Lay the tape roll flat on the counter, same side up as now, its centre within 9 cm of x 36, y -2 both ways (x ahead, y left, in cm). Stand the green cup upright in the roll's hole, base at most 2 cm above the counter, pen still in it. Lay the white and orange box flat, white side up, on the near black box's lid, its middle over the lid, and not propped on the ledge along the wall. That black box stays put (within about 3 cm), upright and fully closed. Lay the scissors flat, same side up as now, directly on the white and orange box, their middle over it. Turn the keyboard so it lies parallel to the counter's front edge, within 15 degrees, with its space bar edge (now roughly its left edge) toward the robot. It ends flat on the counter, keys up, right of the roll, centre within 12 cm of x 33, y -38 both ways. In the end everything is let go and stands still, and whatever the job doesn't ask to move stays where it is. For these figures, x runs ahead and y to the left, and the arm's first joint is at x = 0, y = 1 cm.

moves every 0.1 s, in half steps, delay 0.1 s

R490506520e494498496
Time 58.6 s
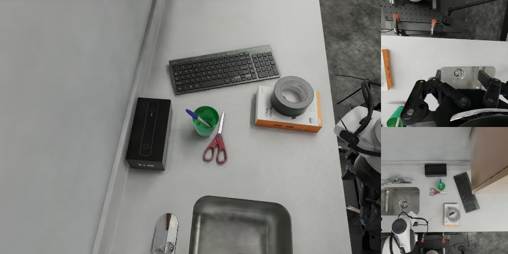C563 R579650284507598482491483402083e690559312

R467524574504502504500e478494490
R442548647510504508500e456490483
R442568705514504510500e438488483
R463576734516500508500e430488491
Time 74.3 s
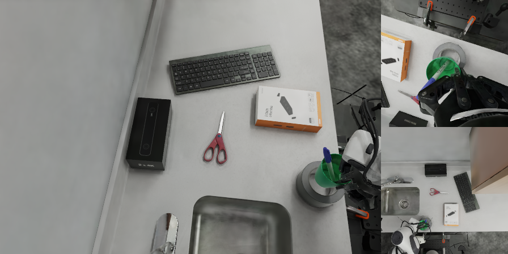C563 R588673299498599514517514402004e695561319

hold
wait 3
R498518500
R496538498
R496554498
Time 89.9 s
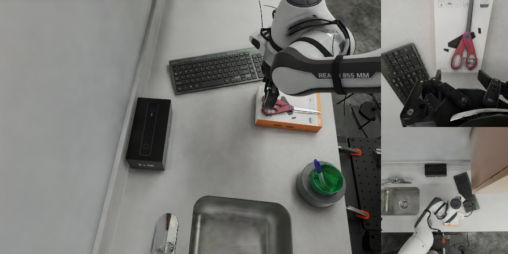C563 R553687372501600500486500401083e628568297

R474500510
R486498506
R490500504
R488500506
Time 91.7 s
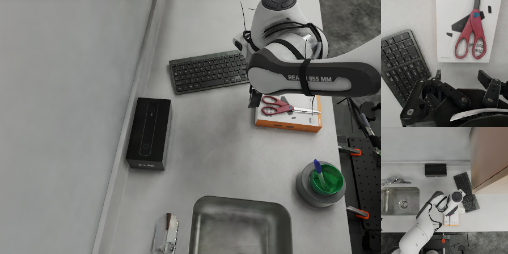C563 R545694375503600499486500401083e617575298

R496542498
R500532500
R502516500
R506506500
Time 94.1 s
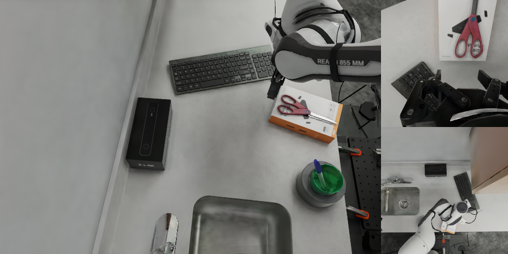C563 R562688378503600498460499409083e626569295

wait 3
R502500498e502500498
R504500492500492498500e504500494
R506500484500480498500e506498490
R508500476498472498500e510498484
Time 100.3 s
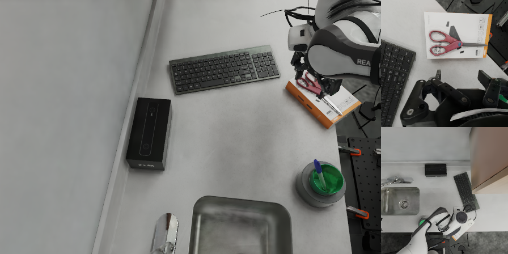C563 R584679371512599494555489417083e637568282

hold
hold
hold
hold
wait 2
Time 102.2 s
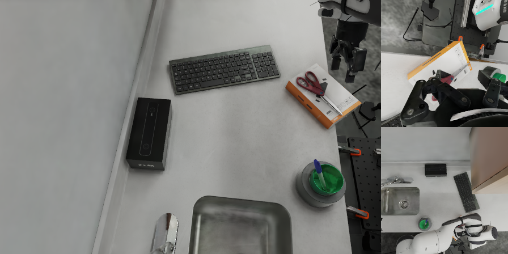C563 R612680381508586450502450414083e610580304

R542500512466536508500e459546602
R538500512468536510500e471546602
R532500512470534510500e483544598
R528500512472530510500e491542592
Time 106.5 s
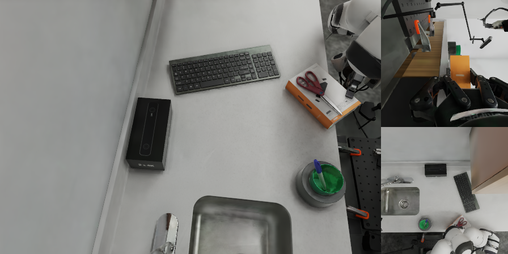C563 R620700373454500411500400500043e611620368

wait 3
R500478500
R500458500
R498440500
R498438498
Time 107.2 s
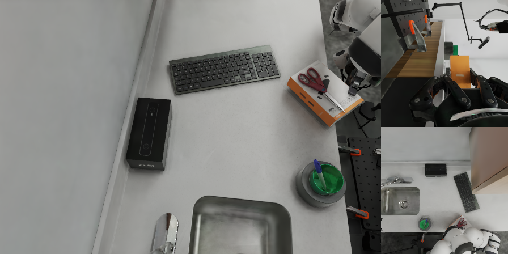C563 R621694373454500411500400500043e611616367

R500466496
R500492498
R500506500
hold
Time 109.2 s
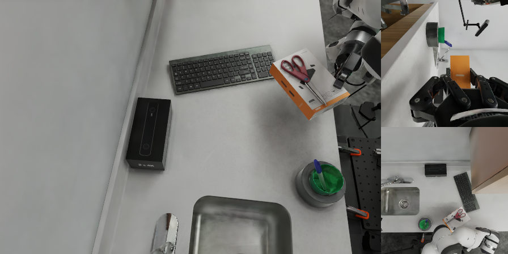C563 R597676366444500417501400500043e605600349

R434498477500512500490
R436498479500510500490
R434500479500510498490
R432500477500512498490
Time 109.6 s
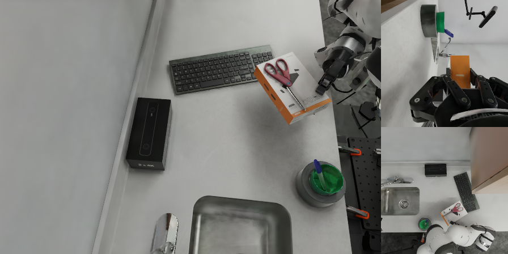C563 R584676361439500421501400500043e603596340

R434500477500512498490
R436500477500510500490
R434500479500512500490
R434500479498512498490
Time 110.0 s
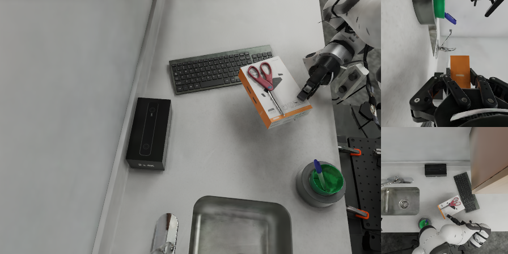C563 R570676356434500425501400499043e602592331

R434500477498512498490
R432498479500510500490
R434500479500510500490
R434500479498512498490
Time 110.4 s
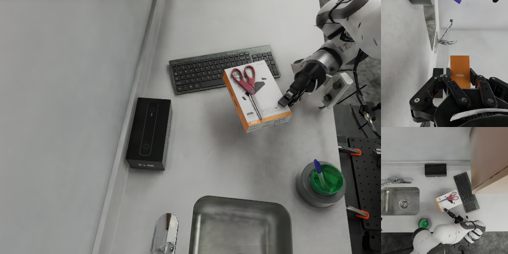C563 R556676352429500430501400499043e604588324

R434500479498512498490
R436500479500512498490
R434500479500510498490
R432500479498512500490
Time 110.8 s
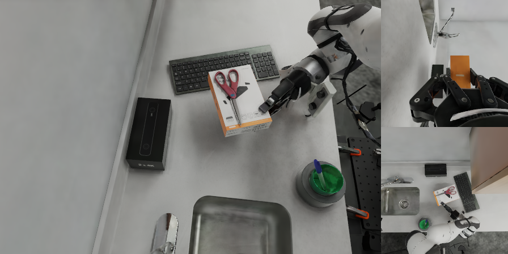C563 R543676347424500435500400499043e605585317

R436500479498512500490
R436502479498512498490
R432498479498510498490
R432498479500510500490
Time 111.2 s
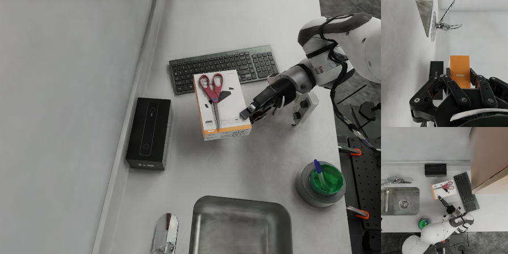C563 R529676343419500441500400500043e607583312

R434500479500510500490
R434500481498512498490
R434500481498512498490
R434500479498512498490
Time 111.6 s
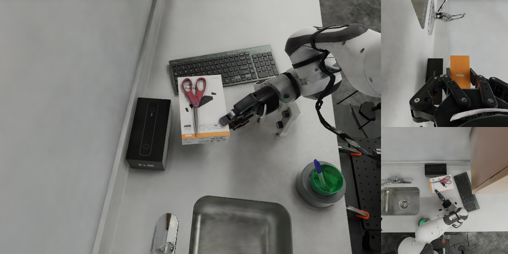C563 R515676338415500447500400499043e607582308

R434500479498510500490
R436498481500510500490
R434500483500510498490
R436502481498512498490
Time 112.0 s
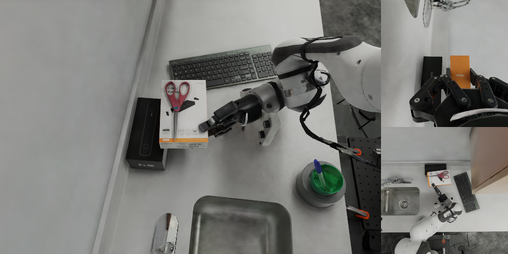C563 R503675334412499452501400499043e607583305

R434502479498512498490
R434504479498510498490
R438510483500510498490
R444518485500510500490
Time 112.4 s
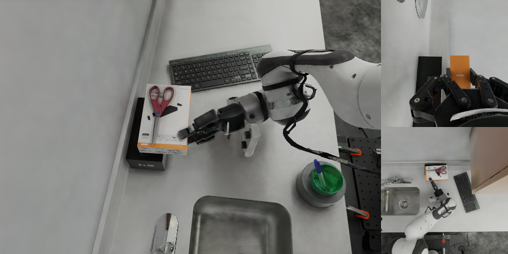C563 R488675329409500459500400499043e606585300

R472528494
R492528500e488512520
R502516508e496498530
R500500504
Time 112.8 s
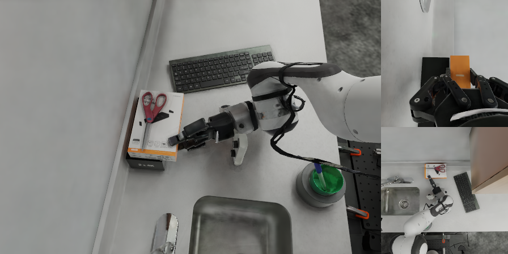C563 R483681328407500462500400499043e603589299

R500498500500500498520
R500498494498500498520
R502498500498500498520
R502502502498500498513e506490520
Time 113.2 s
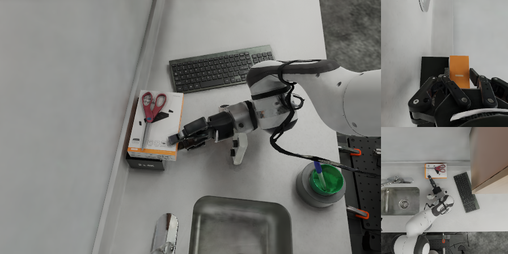C563 R483680328407499462501400500053e603589302

R524502508500500498505e512482526
R542498516
R560494523
R562494519
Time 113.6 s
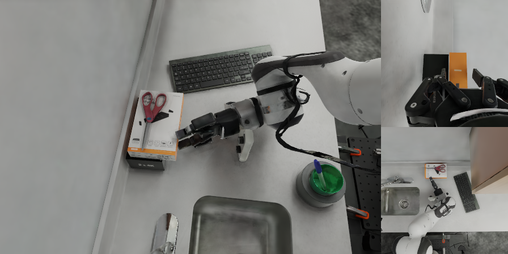C563 R489680331407500463500400500063e605585306

R546462515
R530428508
R512400500500500500460
R508400498500500498460
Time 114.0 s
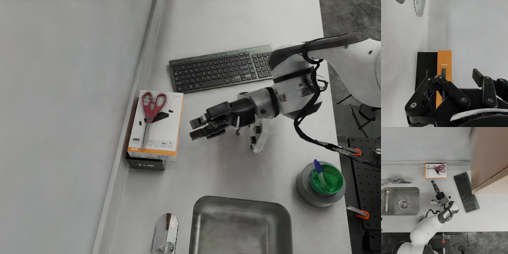C563 R497670334407499462501400500061e613577309

R504414496500498498460
R502426498500498496460
R502464498498500498461
R502492498498500498471
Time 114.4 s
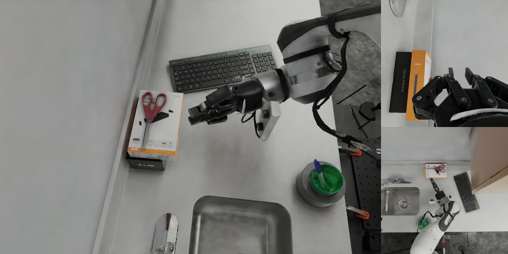C563 R497652334407500462501400500027e626567311

R502512498500500498480
R498502498500500500490
hold
hold
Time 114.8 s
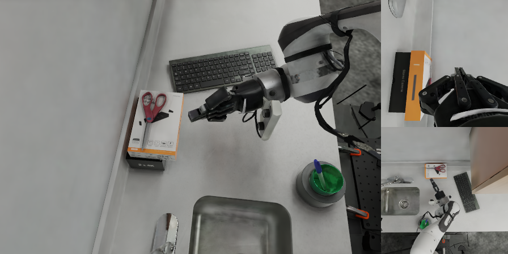C563 R497652334407500462500400500002e627566312

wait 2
R496500502e496502500
R488500510500496496498e488506500
R474500524502492492498e476514502
R462500538504486488498e464522504
R455504545506484484498e456528507
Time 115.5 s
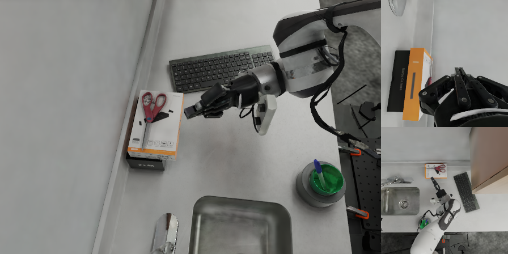C563 R494652337409504459496400499002e625568312

R453512553506484478498e450536511
R451522565508484470498e446542517
R455532579512484464498e442550525
R461540592514488458498e442556535
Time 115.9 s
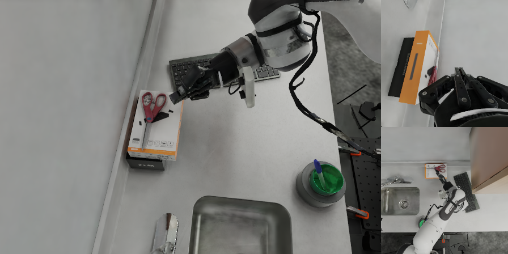C563 R485655349416522450479403492002e615576315

R469552604515492454498e444562541
R477560612517498450498e445568549
R489568622519502448498e449574555
R498570628521506448498e459574560
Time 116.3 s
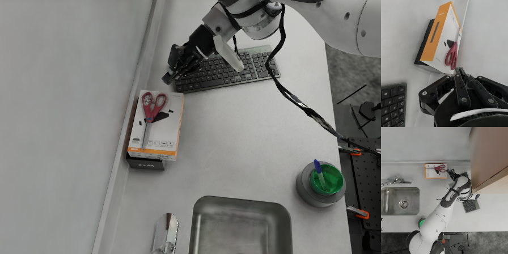C563 R480667372431554452448417480002e604588323

R508568630523512450498e467576564
R514566632523516454498e475576564
R521560624522518458498e483572562
R525552616522518462498e489570560
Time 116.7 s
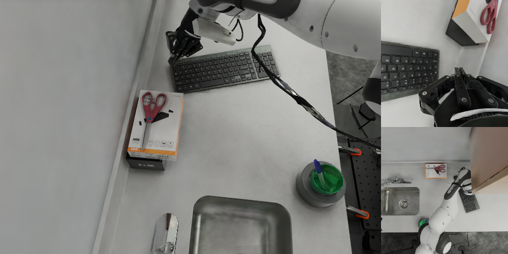C563 R483681400451582469421444476002e597603335

R527544606522518468498e497562554
R525534588520516474498e499554546
R521528572516514482498e502544536
R515518552512510488498e504534528
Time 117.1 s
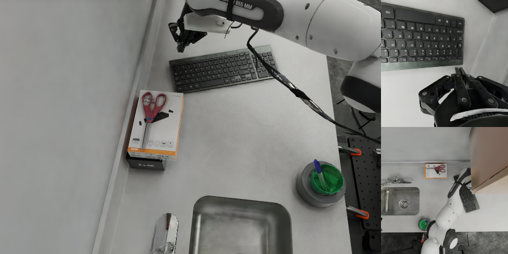C563 R489690420468594488408466480002e596615345

R512510532508506492498e504520518
R504502510e502510508
hold
hold
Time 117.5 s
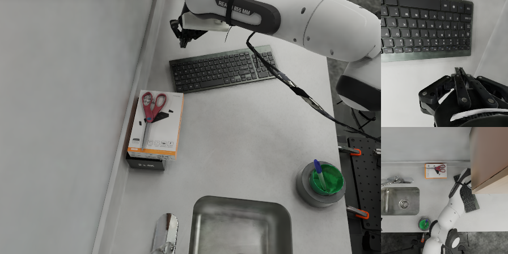C563 R491691426471596494406471482002e597619348

R502502504
R502502502
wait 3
R500516498
R500532498
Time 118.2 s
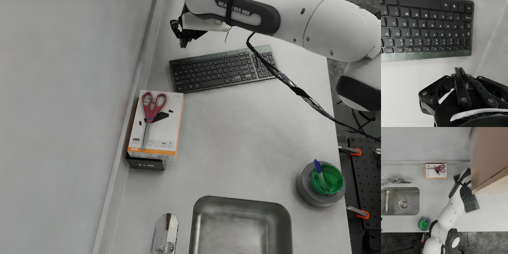C563 R491692426472596494406471482002e596619348

R498544496
R496542496500498502498
R496534496
R498530500
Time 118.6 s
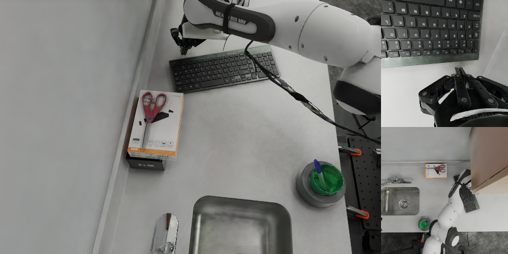C563 R491700425472596493406471482002e596622348

R500518496
R500508492
R500498484
R502496482
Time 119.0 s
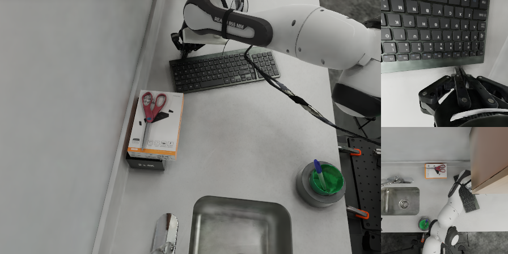C563 R491704424472596493406471482002e595623347

R502498472502492494498
R502498462504486488498
R503500444504484480498
R505504432504482478498
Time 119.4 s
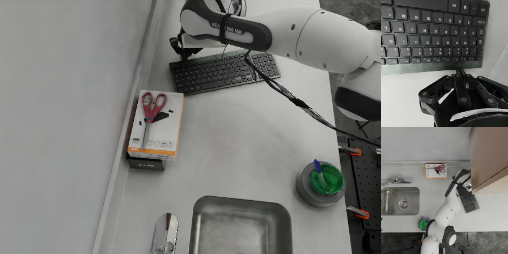C563 R491703419476597494406475476002e594620343

R507504430506478476498
R509502434508478478498
R513502434504480478498
R517502434502480480498
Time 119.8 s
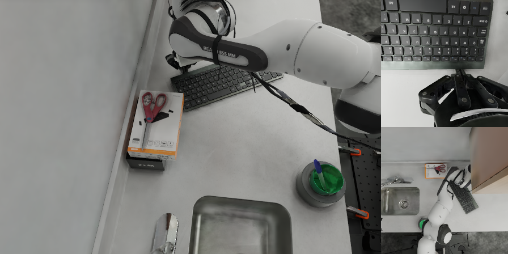C563 R492702404495600497409494459002e591619335

R525502436498478486498
R527498438498478496498
R541498440496480498498
R549502445500480500498
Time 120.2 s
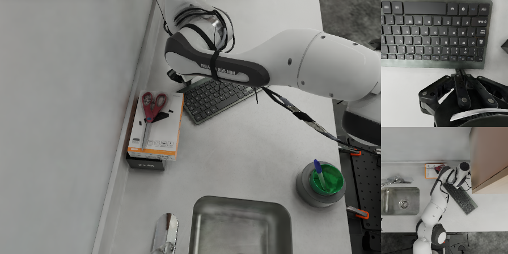C563 R496702391503600497416500445002e591613326

R547504445500480500498
R545504443500480500498
R547502441498480498498
R549500449500480498498
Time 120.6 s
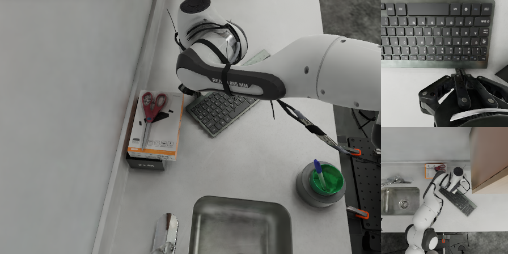C563 R504701380503600497425500433002e595601314

R549500449500480500498
R547502443500480500498
R549502441498480498498
R549502447500480498498
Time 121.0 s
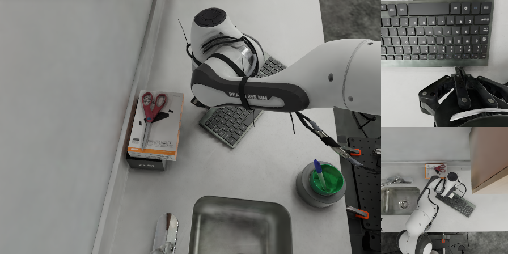C563 R511700371503600497435500424002e600592306

R545500455500482500498
R540500460500486500498
R526502476500492500498
R508500494
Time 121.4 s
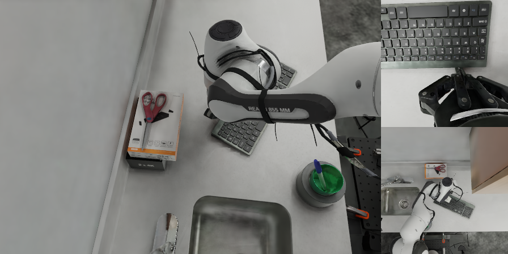C563 R519700361504600498445500416002e606584301

R496500504
R494486506498500498540
R492472504498500498540
R496462500500500498540
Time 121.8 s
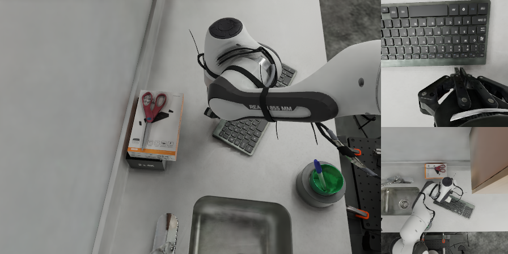C563 R519698362504600498445500416009e607584301

R500458498500498500531
R504476496500498500522
R504494498500500500513
R504508498
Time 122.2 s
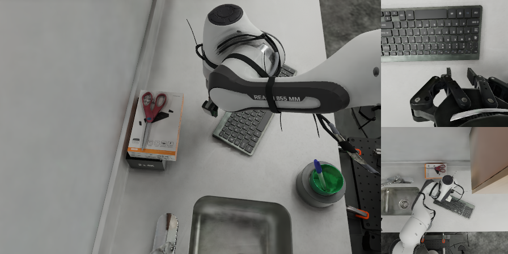C563 R518691362504600497445500416043e609581302

R500506498
hold
hold
hold
hold
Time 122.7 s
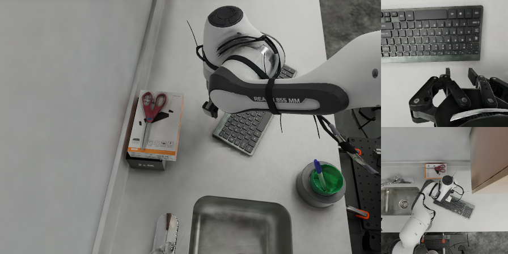C563 R518692362504600498445500416045e609581302

R500500496500494500500e500500500
R496500488500480500500e500502494
R490500474500464500500e498504486
R486502464500452500500e498506480
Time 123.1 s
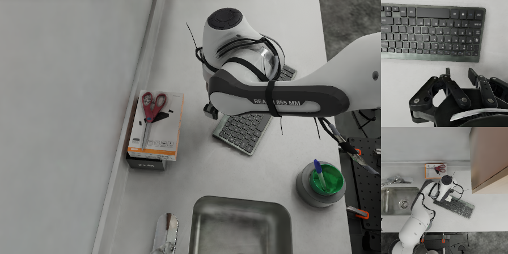C563 R518692361504600498451500413045e609582301

R484504460500446500500e498508474
R484504458500442500500e498508474
R484500458500442500500e500508474
R488500462500450500500e500506476
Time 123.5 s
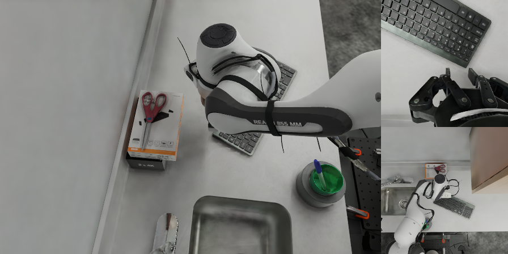C563 R514692351505600500496501400045e609583296

R492500472498462500500e500506482
R496502484498476500500e498504490
R498500496500492500500e498502496
hold
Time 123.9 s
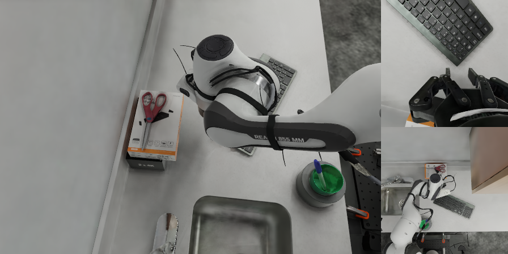C563 R513693346504600501521500402045e609583293

hold
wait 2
R502516500500498500500
R502532500500496500500
R502544502498496500500
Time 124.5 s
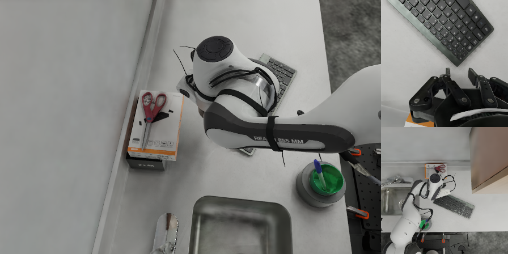C563 R513694346505600502522501402045e609584293

R502542502498496500500
R500534502
R498530498
R504520500
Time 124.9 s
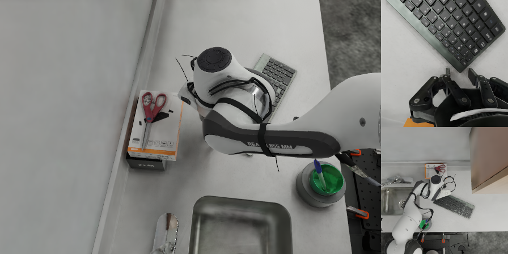C563 R514702346505600501524500403045e606587293

R508510502
R514498502
R516496500
R528496494500494502500
